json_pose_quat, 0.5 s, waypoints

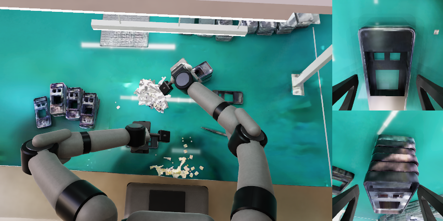R 569 -50 77, 23 -31 -92, 79 61 -1, 74. L 315 123 19, 0 0 -100, -100 -2 0, 75. Camera 76 19 1169, 31 1 -95, 7 -100 1
{"right": {"position": [0.569, -0.050, 0.077], "rotation": [0.174, 0.430, 0.881, -0.091], "gripper": 0.074}, "left": {"position": [0.315, 0.123, 0.019], "rotation": [0.001, 0.714, -0.701, 0.002], "gripper": 0.075}}

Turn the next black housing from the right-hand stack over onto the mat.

{"right": {"position": [0.571, -0.049, 0.078], "rotation": [0.173, 0.435, 0.879, -0.088], "gripper": 0.047}, "left": {"position": [0.317, 0.122, 0.042], "rotation": [0.006, 0.712, -0.702, 0.012], "gripper": 0.076}}
